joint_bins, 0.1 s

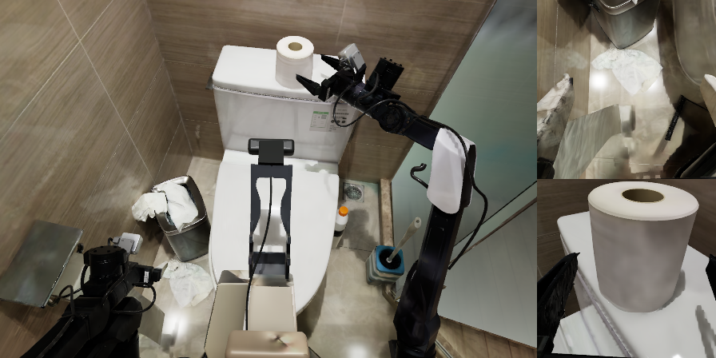R joints 45 81 -109 -4 11 -32, 542 -101 335, 68 73 -1, 73 -68 1, 95. L joints 1 0 -1 2 -3 7, 136 316 48, 65 -4 -76, -11 -99 -4, 95. Camera -140 6 864, 55 0 -83, 2 -100 1

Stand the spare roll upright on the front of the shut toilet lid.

130 133 122 128 125 128 255 128 128 128 128 128 128 255
